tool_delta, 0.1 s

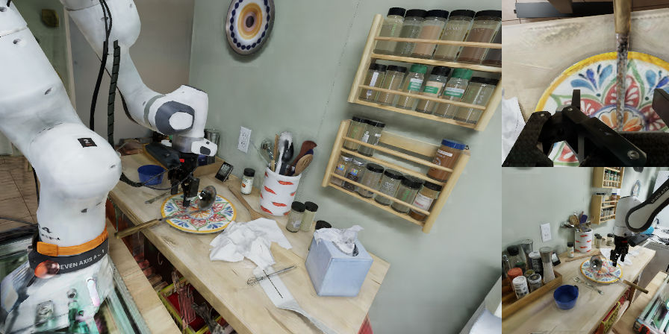R -153 424 685, -4 100 -5, -69 1 73, 74. Camera 521, 7 37 93, 98 -18 0

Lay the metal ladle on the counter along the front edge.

R511510518500509495479
